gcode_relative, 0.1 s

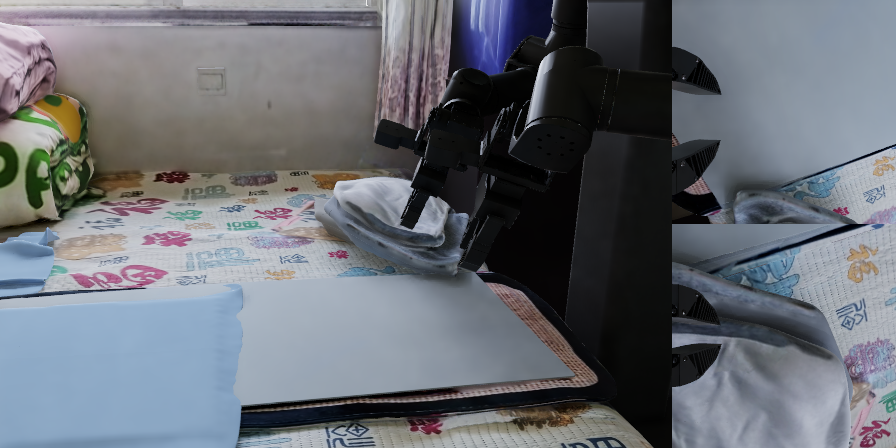R 326 -199 113, 24 -43 -87, -33 -88 34, 18. L 291 90 141, 19 -41 -89, -31 -89 34, 44. Camera 592 1034 494, -9 -95 -30, -100 10 0

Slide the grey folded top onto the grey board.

T1 G91 G1 X-0.3 Y-0.6 Z1.2 A0.0 B0.0 C0.0 S0.0
T2 G91 G1 X-0.9 Y-16.5 Z-2.4 A-0.2 B0.0 C-0.1 S42.8
